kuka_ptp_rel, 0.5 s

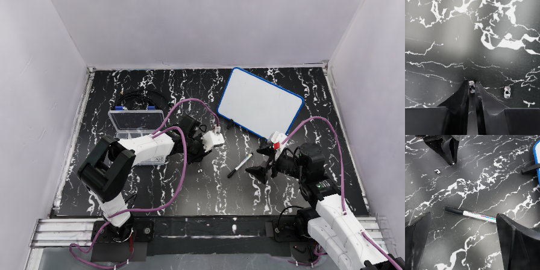R joints 14 37 16 0 -43 -12, 206 -142 137, 51 82 -27, 85 -53 -2, 77. L joints -38 99 55 -17 20 33, 267 43 25, 16 -56 -81, -97 -26 -1, 7. Camera -182 29 957, 51 0 -86, 0 -100 -1

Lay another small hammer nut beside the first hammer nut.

R: GRIP(77.8)
L: PTP_REL {A1 0.07, A2 0.09, A3 0.11, A4 0.04, A5 0.01, A6 -0.06}
L: GRIP(26.1)
